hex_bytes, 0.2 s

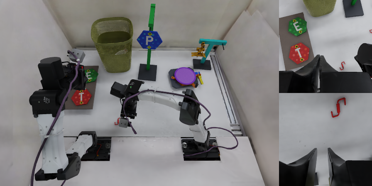R -62 823 364, -19 97 -15, -98 -17 11, 22. L -236 568 403, 21 50 84, 97 0 -24, 0. Camera 943, 0 87 50, 100 0 0

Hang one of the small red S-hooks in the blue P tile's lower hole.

86384E9028B977F74ED08800800800800800800FFF
